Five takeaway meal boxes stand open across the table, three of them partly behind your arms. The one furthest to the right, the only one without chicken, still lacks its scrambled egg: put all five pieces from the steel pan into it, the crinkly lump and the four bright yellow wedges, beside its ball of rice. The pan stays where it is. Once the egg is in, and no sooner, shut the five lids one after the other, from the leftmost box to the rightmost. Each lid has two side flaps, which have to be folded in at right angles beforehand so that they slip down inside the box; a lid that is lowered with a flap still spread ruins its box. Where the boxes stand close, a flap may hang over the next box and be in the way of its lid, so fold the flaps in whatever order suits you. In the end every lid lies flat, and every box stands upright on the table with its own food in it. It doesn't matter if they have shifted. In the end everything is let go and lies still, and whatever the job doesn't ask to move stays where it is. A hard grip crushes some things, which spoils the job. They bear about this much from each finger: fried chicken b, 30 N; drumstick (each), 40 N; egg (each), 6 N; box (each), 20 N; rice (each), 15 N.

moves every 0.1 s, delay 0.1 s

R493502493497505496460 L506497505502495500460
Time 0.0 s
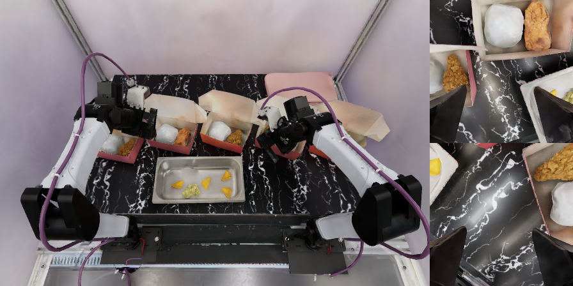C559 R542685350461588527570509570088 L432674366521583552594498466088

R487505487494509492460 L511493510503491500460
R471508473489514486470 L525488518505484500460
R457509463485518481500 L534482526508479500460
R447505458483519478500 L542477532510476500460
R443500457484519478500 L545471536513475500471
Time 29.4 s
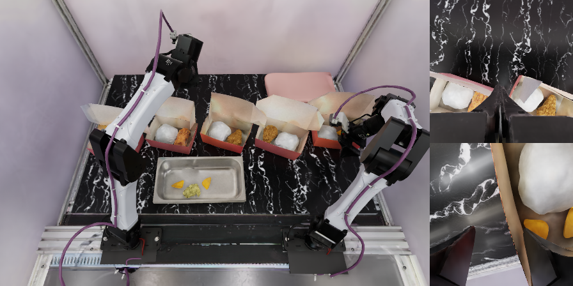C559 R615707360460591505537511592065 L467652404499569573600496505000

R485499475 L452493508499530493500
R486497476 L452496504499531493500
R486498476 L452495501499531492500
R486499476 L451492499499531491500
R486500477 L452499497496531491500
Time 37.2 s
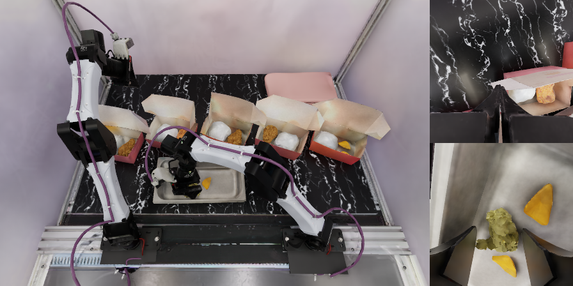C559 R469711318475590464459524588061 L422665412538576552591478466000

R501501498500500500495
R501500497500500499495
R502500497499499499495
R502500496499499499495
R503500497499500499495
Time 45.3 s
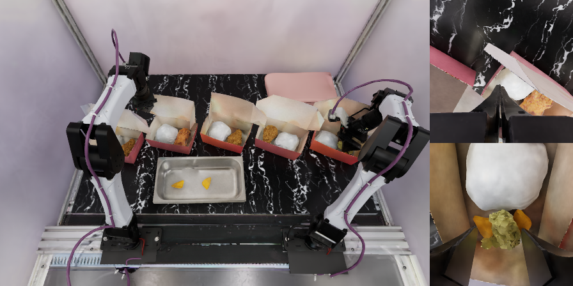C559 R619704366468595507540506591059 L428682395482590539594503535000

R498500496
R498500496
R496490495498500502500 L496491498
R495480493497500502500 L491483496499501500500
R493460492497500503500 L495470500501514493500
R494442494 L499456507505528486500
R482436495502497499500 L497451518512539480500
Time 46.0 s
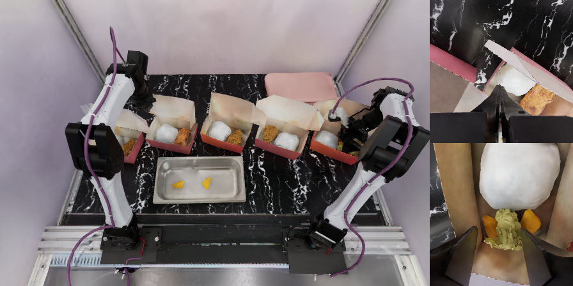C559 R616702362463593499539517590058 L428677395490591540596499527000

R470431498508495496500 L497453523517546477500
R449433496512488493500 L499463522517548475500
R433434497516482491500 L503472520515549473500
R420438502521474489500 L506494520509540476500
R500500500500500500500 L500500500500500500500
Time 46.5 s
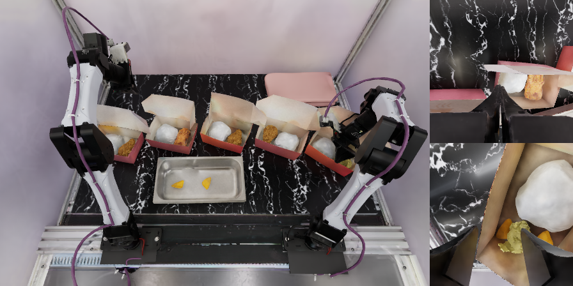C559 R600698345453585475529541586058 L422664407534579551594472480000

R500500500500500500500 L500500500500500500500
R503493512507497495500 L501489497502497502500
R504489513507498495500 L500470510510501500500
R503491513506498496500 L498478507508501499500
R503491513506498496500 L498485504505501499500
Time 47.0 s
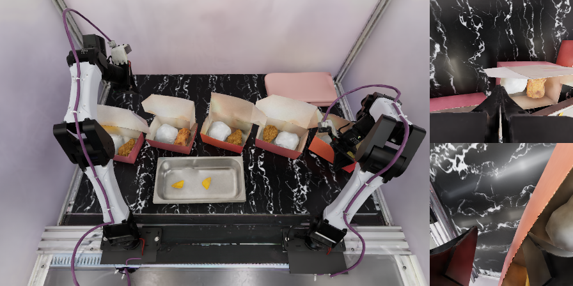C559 R601700343449582472529547583059 L422668406533581548594472481000

R503491513506498496500 L499486504505501499500
R503491513506498496500 L499486504505501499500
R503491513506498496500 L499488503504501499500
R503491513506498496500 L499491502503501499500
R503491513506498496500 L500494501
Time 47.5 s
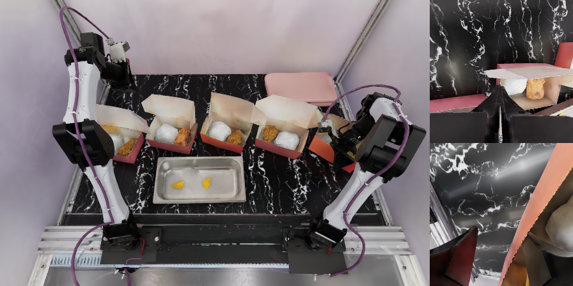C559 R601700343449582472529547583059 L421665407534579551594472480000

R503491513506498496500
R503491513506498496500
R503491513506498496500
R503490513506498496500
R504490514506498495500
R504489514507498495500
R504488515508498495500
R504488515508498495500
R505487516509498494500
R505486517510498494500
R505485517511498493500
R506483518512498493500
R506482519512498492500
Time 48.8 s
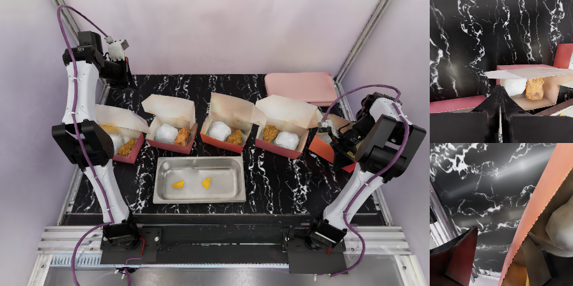C559 R601700343450582473529546584059 L421664407535579551594472479000

R507480520513498492500
R507478521514498491500
R508476523516498490500
R508474524517498490500
R508473524517498490500
R508470524517498490500
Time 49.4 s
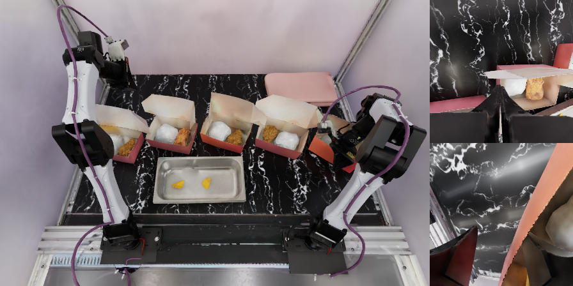C559 R601701342450582473530545584059 L421664407535579551594472479000

R508470524517498490500
R508470524517498490500
R508470524517498490500
R508470524517498490500
R508470524517498490500
R508470524517498490500
R508470524517498490500
R509471524517498490500
R509471523516499491500
R509474523516499491500
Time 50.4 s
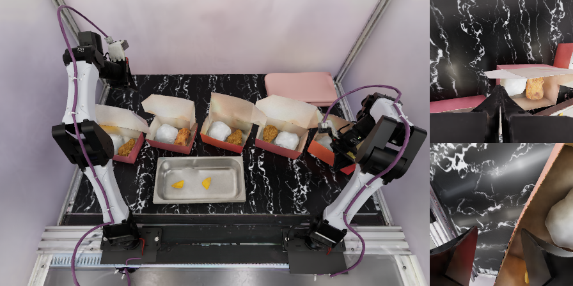C559 R601698343452584475530542585059 L422664407535579551594472479000

R507483520514500493500
R505492514509500495500
R505500512506500497500
R505504511505500498500
R505505510504500498500
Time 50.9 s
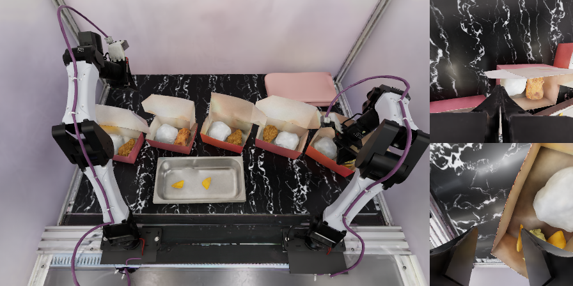C559 R602692346456588482531533589059 L422664407535579551594472479000

R504505508503500498500
R503504506
R502503503
R501502501
hold
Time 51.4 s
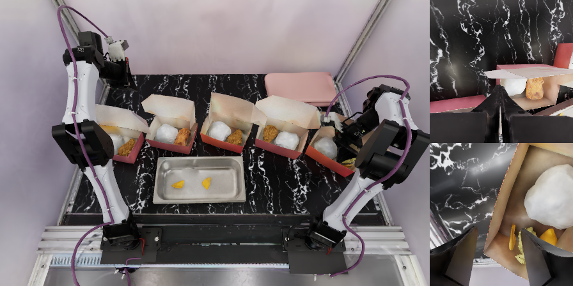C559 R603693348458590486532529590059 L422664407535579551594472479000

hold
hold
R499502499
R499502499
R499502499
R499502499
R499502499
R499501499
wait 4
R501500501500501500500 L504509505501506497500
R502500502 L508518510502513493500
R505499506501502500500 L512529514498515490500
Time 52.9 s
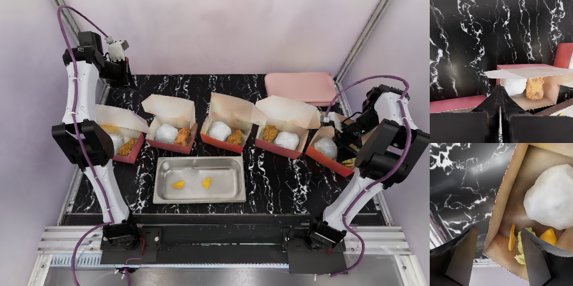C559 R603694349458590485532530590059 L422664407537578551593472477000

R507498509502502499500 L515540518494514488500
R509498511503503499500 L509546523493508491500
R510498511503504499500 L506544522494503495500
R511498511503504499500 L505533516499502498500
R511498512503504499500 L506522515504502499500
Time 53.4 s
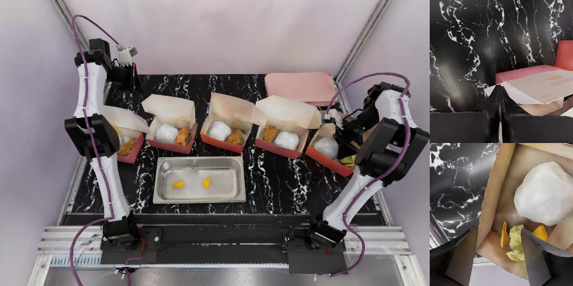C559 R605694352460591488534527590059 L425677413546578542589463471000

R511498511503504499500 L505517506504501499500
R511498510502504499500 L506509497504501500500
R509498508502504499500 L502494496508497506500
R508498506502503500500 L497483499511493511500
R503496499 L493481500512488517500
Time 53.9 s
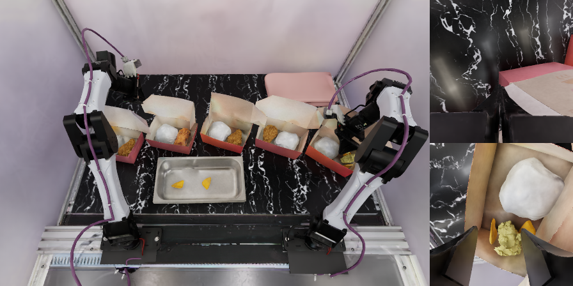C559 R608693357461592491537524590059 L425687408543581540590465474000

R500494495503501500500 L491484500512485521500
R493490485504500499500 L492492495507483522500
R485486476505499499500 L493496491502481522500
R476478465509495497500 L496497488497480521500
R471472462513491494500 L497499483491479520500
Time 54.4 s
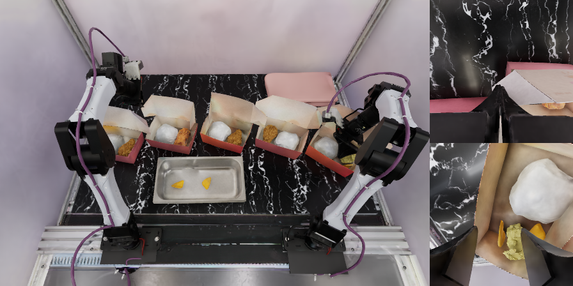C559 R604693350460591490536526589059 L424682402515587548599490487000

R455476468513483494500 L500499484491476515500
R441482478512476494500 L502499485493473511500
R428491492510469495500 L504495492498470506500
R422497499508466496500 L505492497502468503500
R420499502508466497500 L504492498503470502500
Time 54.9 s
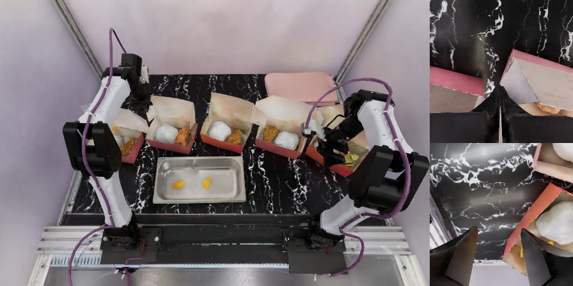C559 R580685340469594488506515599059 L427684396492591540599503513000

R420499502508467498500 L503491498503472501500
R421500497508468499500 L503492499503480501500
R421499495508468500500 L504492501503488501500
R422499493507468500500 L503491504503494501500
R421500493507468501500 L502491505503496501500
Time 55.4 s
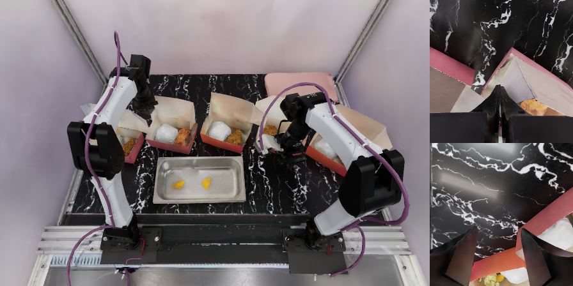C559 R547686335479596479457510590059 L429684394484591537595503532000

R420501495506469501500 L500491505503497501500
R420503493506469501500 L499491506503497501500
R421502491505468501500 L499491506503498501500
R421501490504467502500 L499490506503498501500
R422500489504465502500 L499492506503498501500
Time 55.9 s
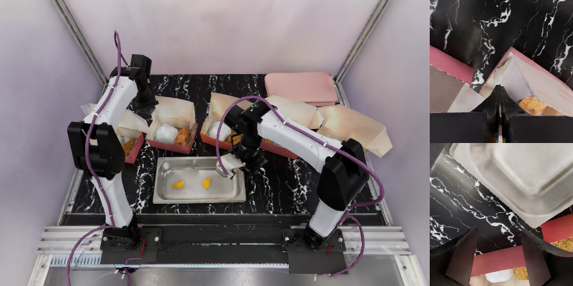C559 R515687330490597476422507563059 L429683394483591538594503534000

R425501487503464501500 L500496503
R430513491504468502500
R434524496505472505500
R454535501505482506500
R467538506505491508500
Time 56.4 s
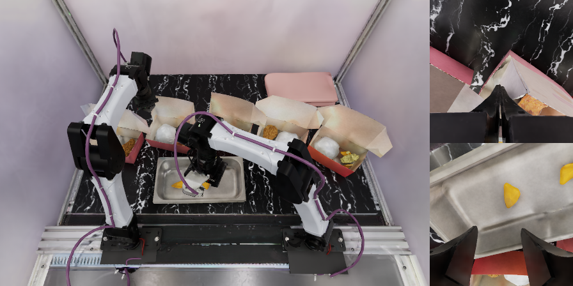C559 R489695325498597476404505529059 L429681395482590540594503535000

R485531505503496505500
R499527501500498500500
R501517500
R501512500
R500507501
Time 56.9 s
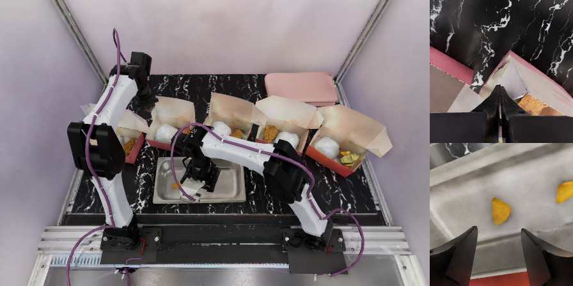C559 R487703325497597476404504528059 L429681395482590540594503535000

R500506501
R500506501
R500506501
R500504501
R499502501
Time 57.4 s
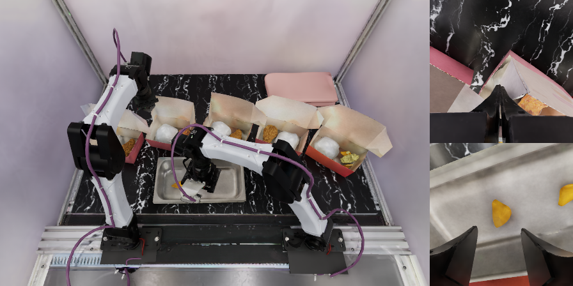C559 R487704325497597476404504527059 L429681395482590540594503535000

hold
hold
hold
hold
hold
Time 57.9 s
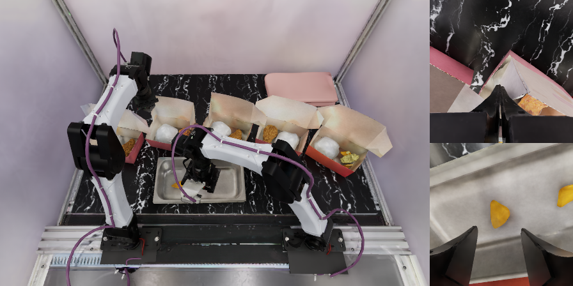C559 R487704325497597477403503526059 L429681395482590540594503535000

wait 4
R499504502501500501495
R497509503502500502495
R496516504502499503495
R493520505503499504495
R493519505502499504495
R493518504502500504495
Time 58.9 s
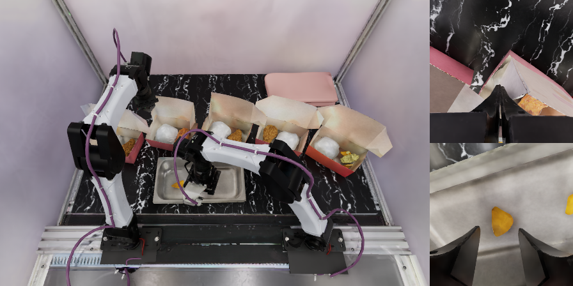C559 R487711325497597477403503525050 L429681395482590540594503535000

R496515503501500502500
R500513500500500500500
R500509500
R499507501
R499505501
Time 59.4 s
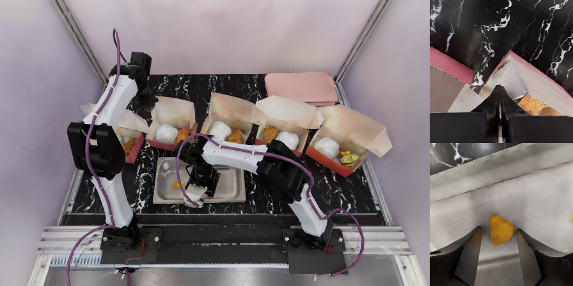C559 R487714325496597478403502525048 L429681395482590540594503535000

R499504501
R499504501
R499504501
R499504501
R499503501
R499503501
R499503501
R499503501
R499503500
R499503500
R499503500
R499503501
R500503500
R500503500
R500503500500500500495
R500503500500500500495
R501503500500500499495
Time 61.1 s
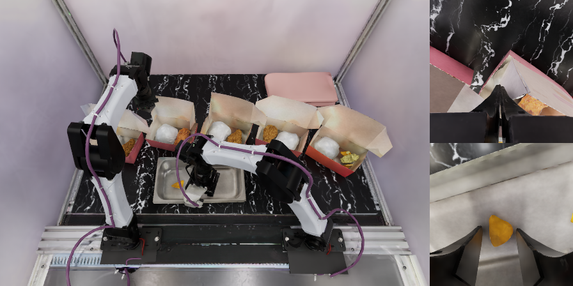C559 R487714325496597478403501525043 L429681395482590539594503535000

R501503500500500499495
R502503500499500499495
R502503500499500499495
R503503499499500498495
R503503498499500498495
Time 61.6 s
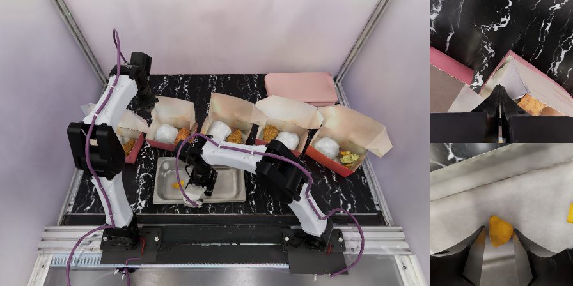C559 R486714325495597478403500524036 L429681395482590539594503535000

R504502497499500498495
R505502498499501498495
R505502498
R505503497
R505502497
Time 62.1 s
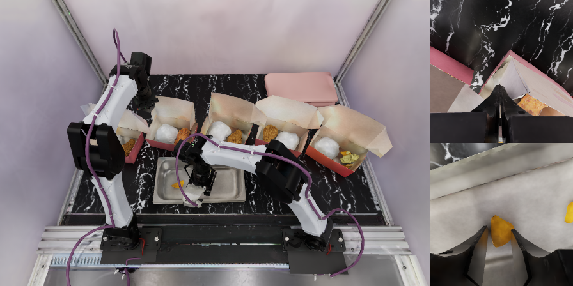C559 R486714326495597478403500524032 L430681395482590539594503535000

R505502497
R510490496498502497500 L497493498499501500500
R514479495498503497500 L494487495497501501500
R524455493497505495500 L492472480493498510500
R534432490496508494500 L491458468490495519500
R537413498498519497500 L493452462491493526500
R534398508502530504500 L496454459491491530500
R538409518505548510500 L505467474495494521500
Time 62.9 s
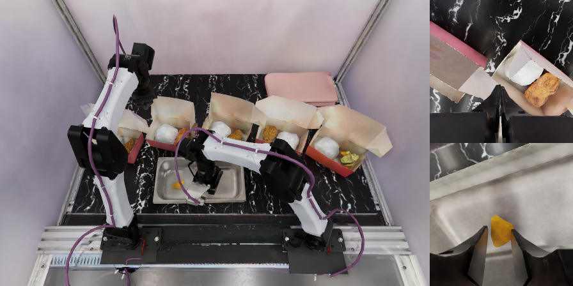C559 R494703325501596474407511535032 L430667387468588534591520536000

R543428523506561513500 L509477491500497511500
R553452521503568511500 L503488498501498505500
R556468519501570511500 L497493499501497503500
R555476520501570511500 L494495499501497503500
R555477520502570512500 L494495500502497503500
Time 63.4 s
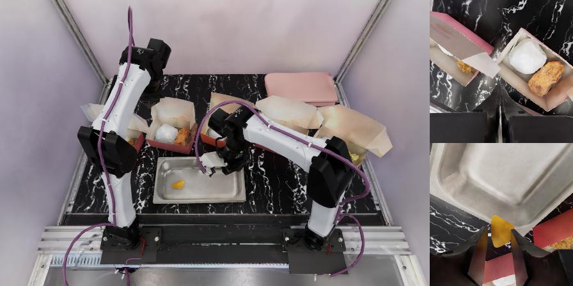C559 R516690334484598485458507590032 L434663385462586533590526534000

R555475520505570513500 L494494501502497503500
R556475520507570513500 L494495501502497503500
R559476518509570513500 L495495501502497503500
R561478519510569512500 L497496501501498502500
R564480517512569510500 L498498500
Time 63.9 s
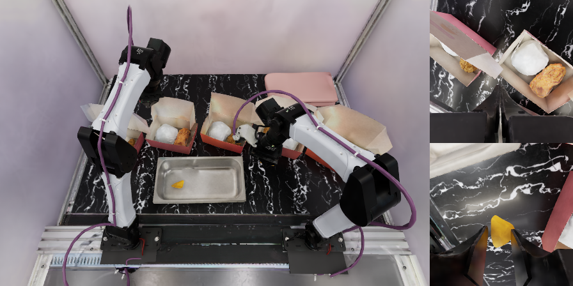C559 R541688340475597505542506591032 L433661385459585534589528537000

R566480516514569509500
R569481513517569507500 L500502499
R571480511519569505500
R574480510520569503500 L501502500
R577480509521569501500
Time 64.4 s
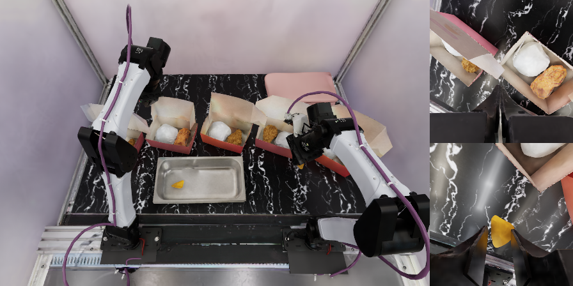C559 R571688343488595530596503528032 L433661385459584534588528538000

R580481513523568498500
R582481516525566495500
R575481530528553492500
R570481542530542488500
R559486550530529486500
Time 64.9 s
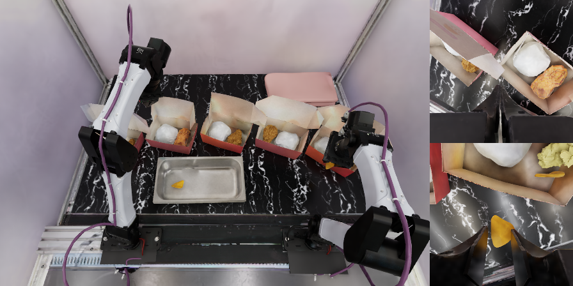C559 R600688346521589541590499456032 L433661385458585533588529537000

R553492553528522486500
R540503542523514489500
R530507534520509491500
R521507527518505492500
R516507522516504492500
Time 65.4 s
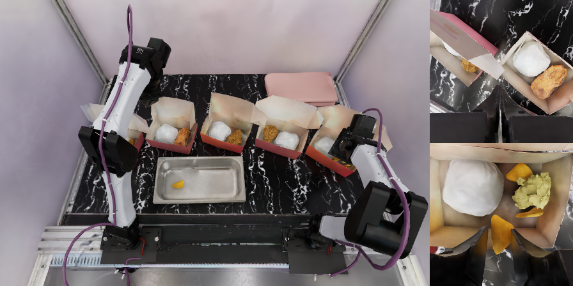C559 R612699356534581548582499443032 L433661385458585533588529537000

R511506513510503495500
R508502506506503497500
R506496502503503498500
R505494500503502498500
R504493500503502498500
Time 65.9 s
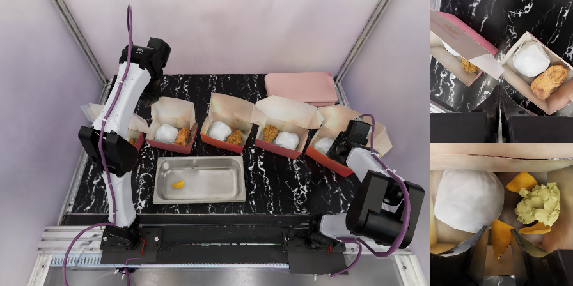C559 R613704358536579550581499442031 L433661385458585534588529537000

R504492499503502498500
R504492499503502498500
R504492499503502498500
R504492499503502498500
R503492499503502498500
R503492500503501498500
R502493501502501498500
R502494503
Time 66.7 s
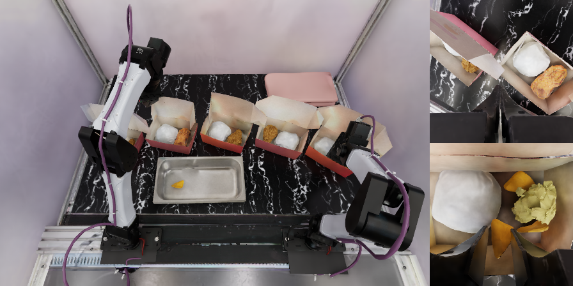C559 R614703357538578549580499440031 L433661385458585534588529537000

R501495504
R501495505
R500495505
R500495505
R500495505
R501495505
R501496504
R501496504
R501496504
R501496504
R501496504
R501496504
R501497503
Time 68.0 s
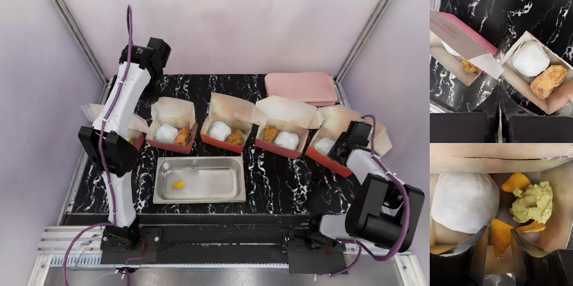C559 R614702357539578550580499440031 L433661385459585534588528537000

R501499501
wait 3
R502496503502500499500
R505491504504500498500
R512484511509500494500 L498510504
R518479517513499490500 L496521509498500500500
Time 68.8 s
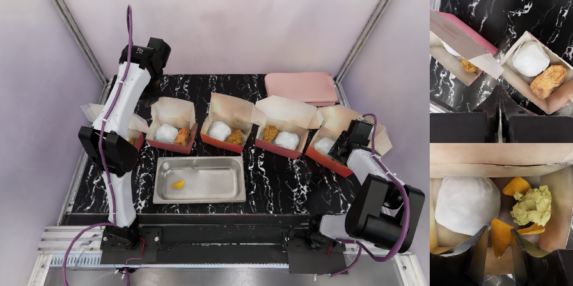C559 R615700358540575552580500440031 L433661385459585534588528537000

R525481522516499488500 L493532515499500500500
R528487523516499487500 L489538519501500500500
R523503515510499491500 L487541516
R516516509504499495500 L487536512501500500500
R508527501497499499500 L490523504503500499500
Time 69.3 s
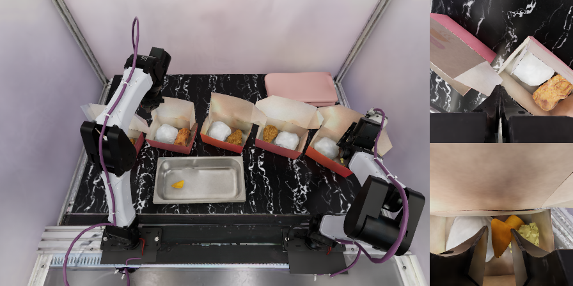C559 R624691367549558565579502438031 L430676388457586528588532536000

R502531495493498501500 L490511498504500499500
R499526493493498502500 L491503491504504499500
R498522493494498502500 L492495489505509499500
R498520493494498501500 L493490491505518499500
R497519493495498501500 L493488493505525499500
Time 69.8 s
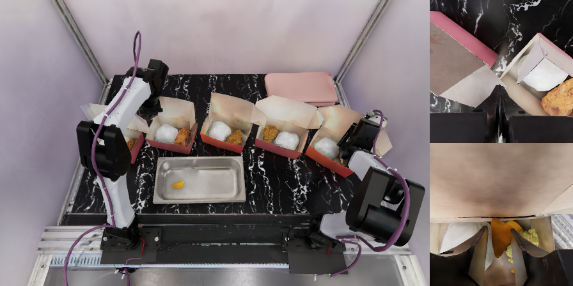C559 R625694367550559564578501438031 L427681383460586530590532530000

R497519493495498501500 L492489496504529499500
R497519493495498502500 L490491496503530500500
R498518494495498502500 L488492496503531500500
R498511496496499501500 L487494495503532500500
R499505498 L483494496504530503500
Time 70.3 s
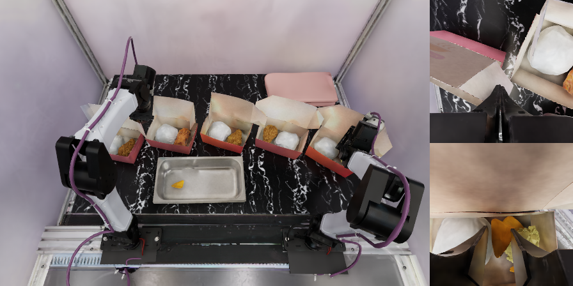C559 R625699366548562562579500439031 L423679379473587541595531499000

R499501499 L480494498505528507500
L481495502507524511500
L483496505507521513500
L488498503505514510500
L492499500504508506500
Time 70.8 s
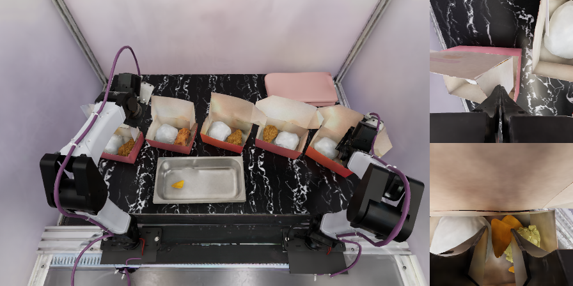C559 R625699366548562562579499439031 L417679378477584549588540474000

L494499500503504503500
L494499499503501501500
L495497501503500501500
L496498501504500500500
L496498501504500500500
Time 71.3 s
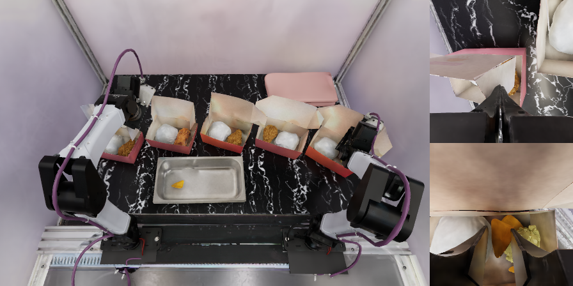C559 R625699366548562562579499439031 L417679377477583550586541471000

L496498501504500500500
L497497501503500500500
L499497502
hold
hold
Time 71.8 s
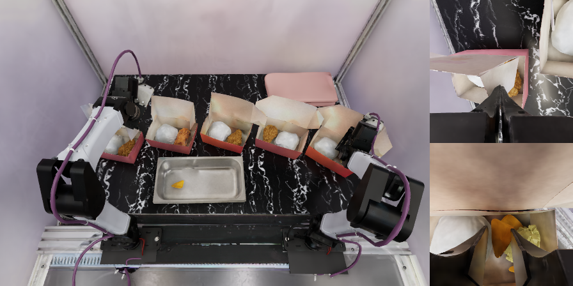C559 R625699365548562562579499439031 L416678378477582552586542472000

hold
hold
hold
R500499500501500500507
R500499500501500500507
R500499500501500500506
